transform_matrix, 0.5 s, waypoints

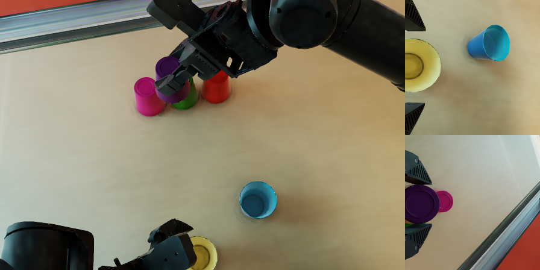R 529 31 180, 32 47 -82, 82 -57 0, 62. L 173 35 70, 12 -56 -82, -98 -21 0, 103. Camera 159 38 771, 35 -7 -93, -21 -98 0
right matrix: 0.468 0.822 0.325 0.529 0.675 -0.570 0.468 0.031 0.570 0.000 -0.822 0.180; gripper: 0.062
left matrix: 0.168 -0.978 0.121 0.173 -0.801 -0.207 -0.562 0.035 0.575 -0.002 -0.818 0.070; gripper: 0.103

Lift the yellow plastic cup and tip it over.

right matrix: 0.480 0.816 0.322 0.563 0.665 -0.578 0.473 0.049 0.572 -0.013 -0.820 0.148; gripper: 0.050
left matrix: 0.168 -0.979 0.119 0.173 -0.798 -0.206 -0.567 0.033 0.579 0.000 -0.815 0.068; gripper: 0.065
